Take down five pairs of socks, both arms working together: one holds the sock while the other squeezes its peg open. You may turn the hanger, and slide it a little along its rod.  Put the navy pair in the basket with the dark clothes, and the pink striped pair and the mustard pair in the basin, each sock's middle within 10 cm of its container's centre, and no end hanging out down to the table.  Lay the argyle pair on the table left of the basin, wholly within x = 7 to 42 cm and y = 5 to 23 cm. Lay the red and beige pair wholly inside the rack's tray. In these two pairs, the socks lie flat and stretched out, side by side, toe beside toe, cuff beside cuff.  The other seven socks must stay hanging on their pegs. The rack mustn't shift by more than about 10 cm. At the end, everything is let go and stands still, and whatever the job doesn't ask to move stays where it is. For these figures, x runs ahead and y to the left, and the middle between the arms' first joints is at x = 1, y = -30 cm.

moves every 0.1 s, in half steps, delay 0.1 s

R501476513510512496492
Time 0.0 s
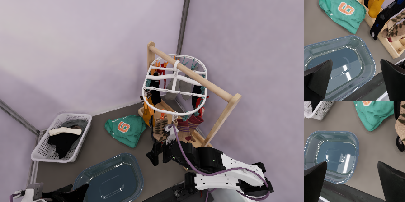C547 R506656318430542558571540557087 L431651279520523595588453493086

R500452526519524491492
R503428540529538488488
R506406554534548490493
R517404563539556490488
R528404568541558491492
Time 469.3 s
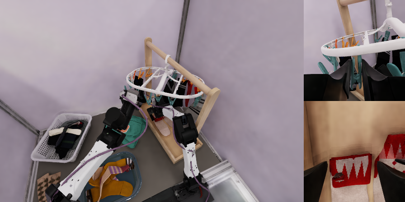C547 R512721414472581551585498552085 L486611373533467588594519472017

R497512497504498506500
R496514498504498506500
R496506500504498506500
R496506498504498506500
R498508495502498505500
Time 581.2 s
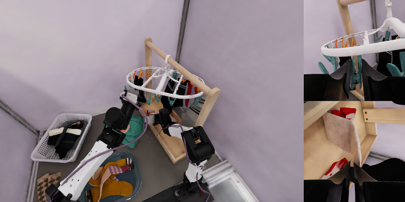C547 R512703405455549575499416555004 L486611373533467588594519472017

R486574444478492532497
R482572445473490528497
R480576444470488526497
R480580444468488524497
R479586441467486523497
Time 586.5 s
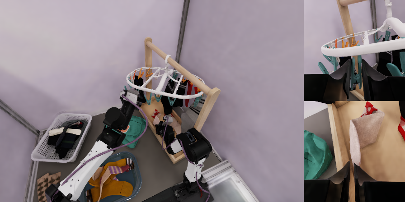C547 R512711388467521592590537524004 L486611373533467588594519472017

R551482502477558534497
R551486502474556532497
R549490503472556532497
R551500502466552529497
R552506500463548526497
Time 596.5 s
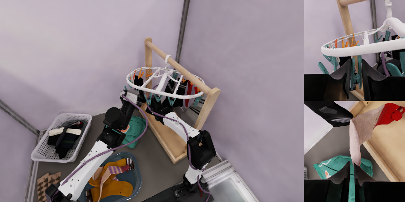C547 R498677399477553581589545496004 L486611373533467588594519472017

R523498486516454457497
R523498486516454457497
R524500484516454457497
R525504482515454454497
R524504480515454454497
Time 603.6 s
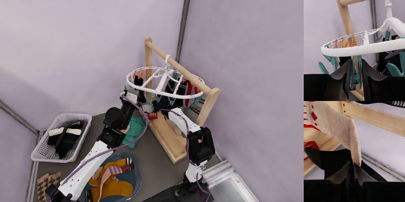C547 R512676413464563569472422556004 L486611373533467588594519472017

R508486523505508498497
R508486523505506498497
R508488523503506497497
R508490518503506499497
R507496509
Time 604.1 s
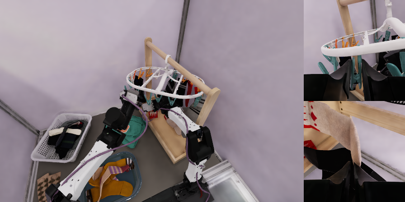C547 R512674415465561571473421555004 L486611373533467588594519472017

R504502502
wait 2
R499504497
R499504497
R499502497
R499502497
R499502497
hold
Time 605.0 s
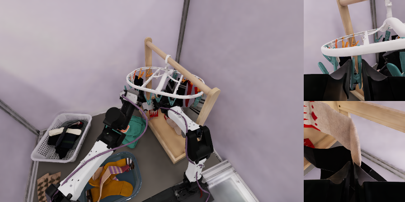C547 R513674416467561572473421555004 L486611373533467588594519472017

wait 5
R500502496
R500506494
R502508490
R503512488
R503512488
R505512489
R503508488
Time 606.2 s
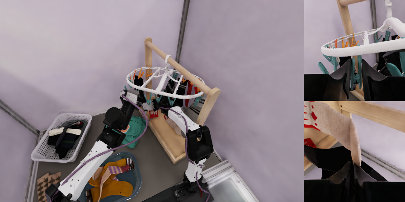C547 R513675415467562571473422556004 L486611373533467588594519472017

R504506491
R504504491
R504502491
R504500491
R502492494
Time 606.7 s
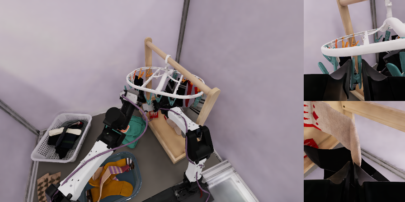C547 R514677414467563570473422557004 L486611373533467588594519472017

R501488498
R500490500
R500496500
hold
hold
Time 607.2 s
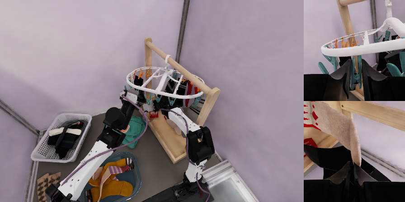C547 R514675414467562571473421555004 L486611373533467588594519472017

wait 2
R505502489
R509502478
R513502469
R515496469
R514496471
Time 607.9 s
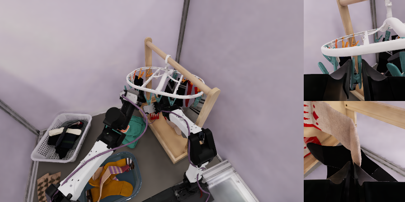C547 R516676410467562571473422556004 L486611373533467588594519472017

R514500471
R514504471
R516506472
R515506474
R516508472
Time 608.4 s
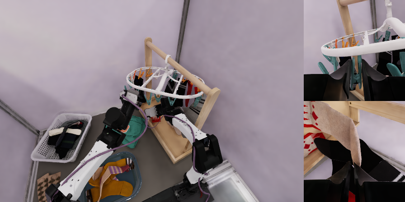C547 R518676403467562571473421556004 L486611373533467588594519472017

R518510473498498499497
R517510475
R515510474
R514516471496498498497
R506514481
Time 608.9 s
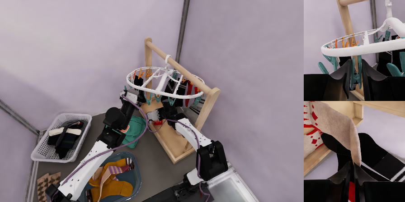C547 R522677397468562571473422556004 L486611373533467588594519472017

R506514485494496498497
R505516487494498498497
R508520482493498497497
R504520484493496497497
R504518484493496495497
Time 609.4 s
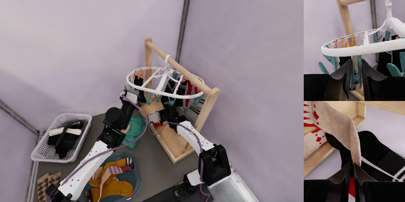C547 R523677394468562572474421556004 L486611373533467588594519472017

R507522483492496494497
R508526480490496494497
R508526480489496495497
R506524485491496496497
R505524489491496496497
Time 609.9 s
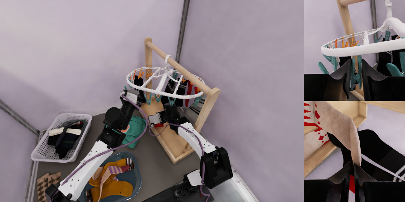C547 R524678392468562571474422556004 L486611373533467588594519472017

R501524492492496494497
R499522493492496494497
R499522493492496494497
R500522494492496494497
R500520494493496497497
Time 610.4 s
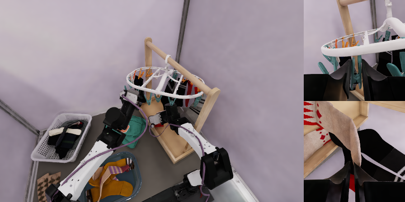C547 R525678392468563571473422557004 L486611373533467588594519472017

R498516495494496498497
R499514497
R498510499
R499508502
R499506502
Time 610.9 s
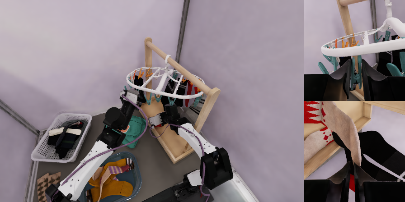C547 R525680391468565569471424558004 L486611373533467588594519472017

R499504502
hold
hold
hold
hold
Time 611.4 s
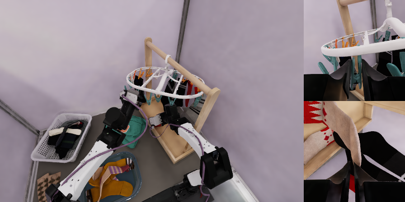C547 R525681391468566568471424559004 L486611373533467588594519472017

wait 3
R491488522
R480478542504502502497
R472464562506502502497
R468442571511502505497
R469422563515502506497
R475416550515502506497
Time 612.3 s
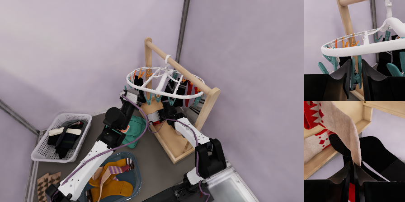C547 R521681399468567567471425560004 L486611373533467588594519472017

R479412535515502506497
R482412527513502505497
R482422516509508510497
R480434511505512515497
R480456500497520527497
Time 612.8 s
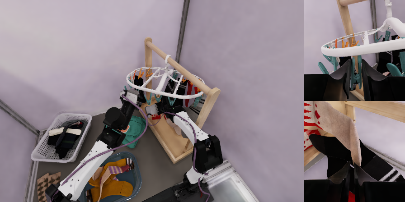C547 R518669405466561572474421555004 L486611373533467588594519472017

R480472496492528536497
R483480493487534542497
R483480493487538547497
R481478494486540548497
R473476491487538553497
